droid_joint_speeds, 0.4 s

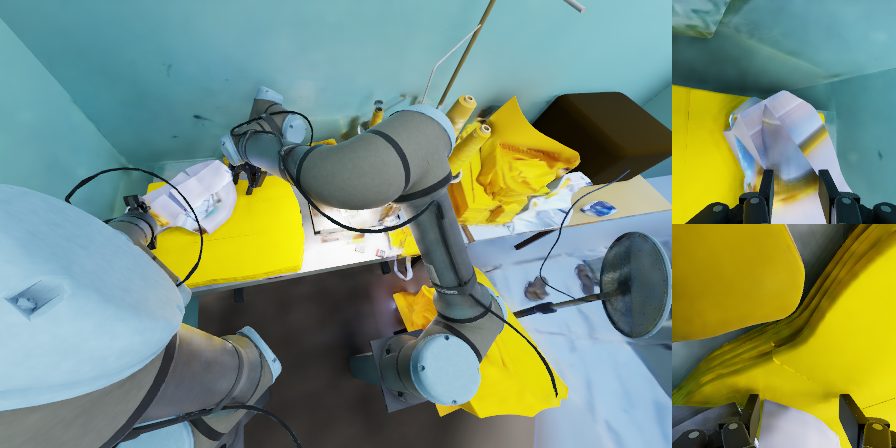R joints -60 -139 -68 -71 126 77, 631 140 52, -38 43 -82, -75 -66 0, 64. L joints -55 -95 -148 19 78 -67, 494 362 145, 70 25 -67, 69 1 73, 38. Camera 69 4 740, 46 -19 -86, -22 -97 10

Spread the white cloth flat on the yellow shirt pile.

[0.00, 0.00, -0.01, 0.01, 0.00, 0.00, 0.27, -0.01, -0.04, 0.00, 0.03, 0.00, 0.00, 0.56]
